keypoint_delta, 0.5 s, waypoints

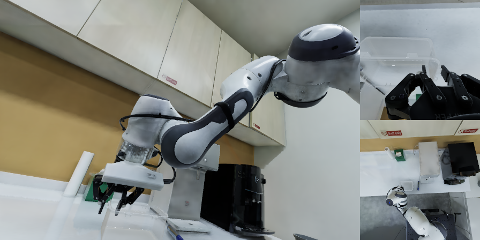R -178 118 482, -22 88 42, -88 1 -48, 41. Camera 182, -8 -37 93, 98 -21 0

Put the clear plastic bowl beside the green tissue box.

R492507502464501480535499519
